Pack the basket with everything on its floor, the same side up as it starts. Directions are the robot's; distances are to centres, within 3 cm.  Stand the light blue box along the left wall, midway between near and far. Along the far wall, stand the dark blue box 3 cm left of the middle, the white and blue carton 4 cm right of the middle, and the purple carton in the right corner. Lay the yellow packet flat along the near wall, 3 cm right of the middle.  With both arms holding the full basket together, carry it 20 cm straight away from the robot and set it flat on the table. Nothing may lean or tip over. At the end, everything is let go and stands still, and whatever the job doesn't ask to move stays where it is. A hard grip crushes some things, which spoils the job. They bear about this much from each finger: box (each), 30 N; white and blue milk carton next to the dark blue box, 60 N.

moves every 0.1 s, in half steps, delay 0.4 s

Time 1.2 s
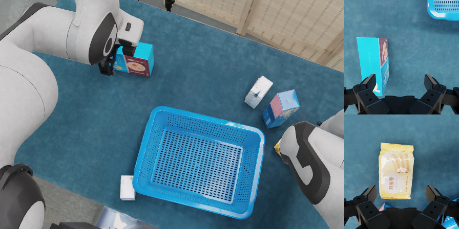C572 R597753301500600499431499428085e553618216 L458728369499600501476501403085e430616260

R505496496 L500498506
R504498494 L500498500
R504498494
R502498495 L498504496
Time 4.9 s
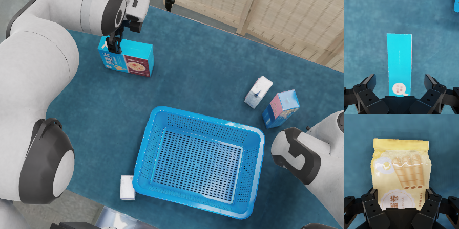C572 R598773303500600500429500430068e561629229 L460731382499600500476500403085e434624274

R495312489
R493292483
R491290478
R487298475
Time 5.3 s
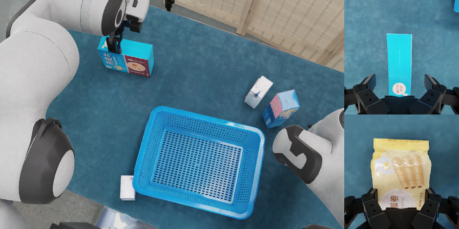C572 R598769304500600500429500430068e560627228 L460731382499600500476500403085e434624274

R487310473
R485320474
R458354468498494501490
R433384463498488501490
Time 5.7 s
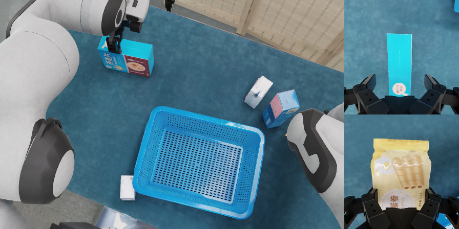C572 R599743306500600501429501430068e554619216 L460731382499600500476500403085e434624274

R380430452498478501490
R337462442498468501490
R306500429498462501490
R292524417498458501490
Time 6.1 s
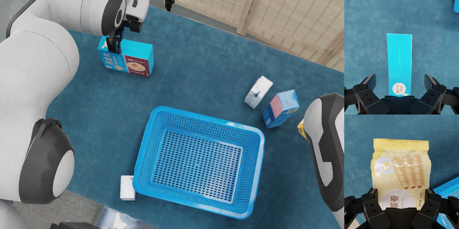C572 R597717305500600501429501429068e547613204 L460731382499600500476500403085e434624274

R293558413500458500490
R299582412503460501490
R303604413503460503490
R307614416503462503490
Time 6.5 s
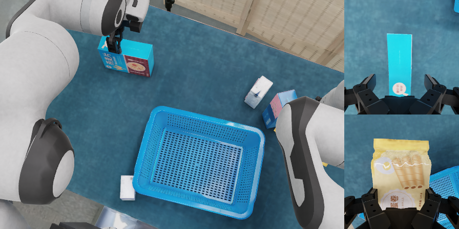C572 R578715302500600499439499421068e541611197 L460731382499600500476500403085e434624274

R323606422503466503490
R338596429502470504490
R383568447502480504490
R421546461500488504490
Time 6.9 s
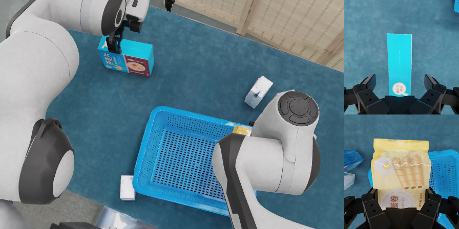C572 R544731293501600499461500408068e535610191 L460731382499600500476500403085e434624274

R464522476500494504490
R487506484
R496498486
R498496486
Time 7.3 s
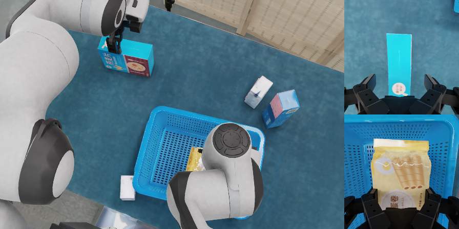C572 R524743286502600500474500403068e532610193 L460731382499600500476500403085e434624274

R498496486
R498496484
R498496486
R500496485
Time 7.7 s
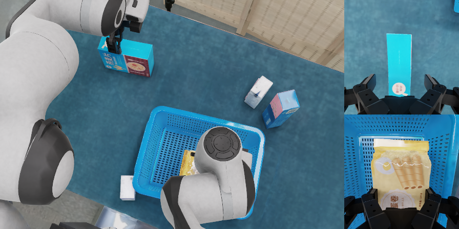C572 R521746286501600500476500403068e532610195 L460731382500600500476500403085e434624274

R502494488
R502492490
R502490495
R503492497
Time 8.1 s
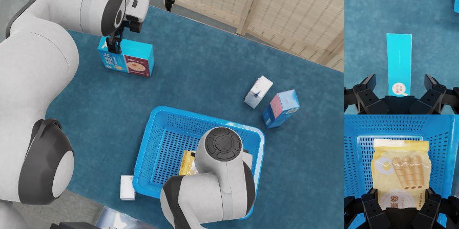C572 R520746285500600499475499403068e532610194 L460731382500600500476500403085e434624274

R502496499
hold
hold
hold
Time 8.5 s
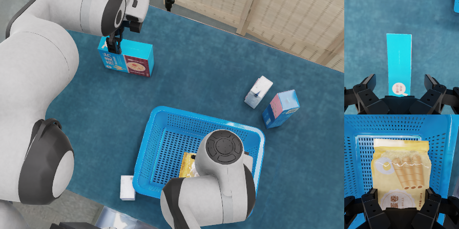C572 R521745284500600500475500403068e532610193 L460731382500600500476500403085e434624274

hold
hold
hold
hold
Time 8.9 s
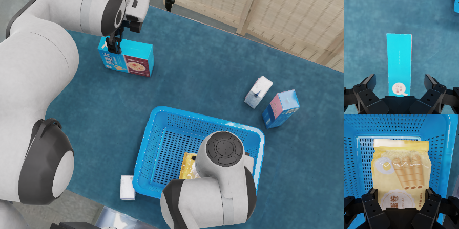C572 R521745284500600500475500403068e532610193 L460731382500600500476500403085e434624274

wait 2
R503520501498502501490
R504538500
R504580500
R503618503
R503630503
R504628505
R503600507
R503572512
R501548517 L501518502
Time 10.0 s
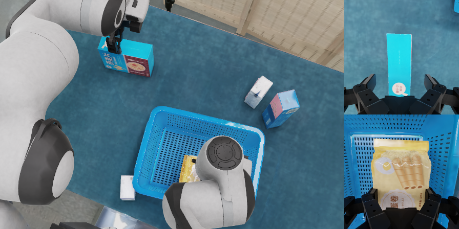C572 R521756283500600501476501403068e533612201 L460731382500600500476500403085e434624274

R498534520 L502536504500498500500
R495522519 L502574504
R494514516 L502608506
R493510514 L505614507
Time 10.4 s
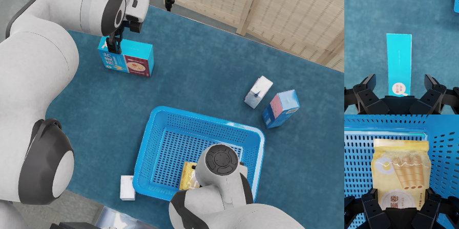C572 R522769281499600499476498403068e536616214 L460731382500600500476500403085e434624274

R493508514 L505606507
R493508514 L508574510
R493508514 L508544510
R494508511502504499514 L511520511
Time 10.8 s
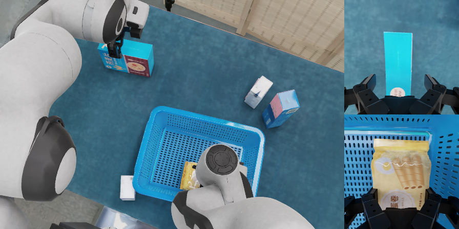C572 R522772282499600499476499403068e537617218 L459742381499600501477500403085e435626276

R495508509502504499511 L511506511
R497488503500502500511 L511502511
R498468501500500500507 L510502509
R502420499 L510504509500500496464
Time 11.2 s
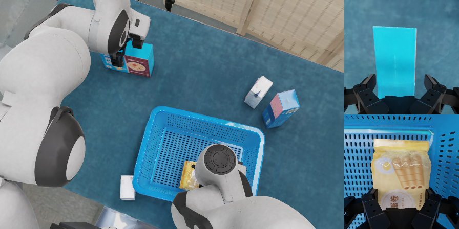C572 R522772283500600500475500403068e537618219 L459751381498600500477500403085e437629280

R502378495 L510504509499500498464
R506336493499496498500 L508504508499500498467
R513310490501490497500 L505504507499500498481
R529302501502470499500 L502506506499500498495
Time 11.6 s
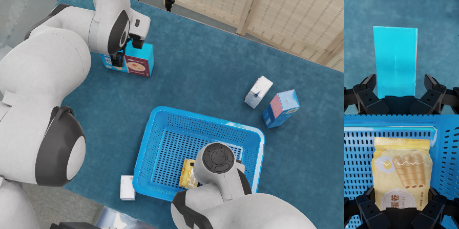C572 R521771285500600500473500404080e536617216 L459751381499600500477500403083e437629280

R538306512502452499500 L499506503
R551320533501428502505 L499496503
R558332552497412503505 L500486500
R562368565495402504505 L507444480498492501500
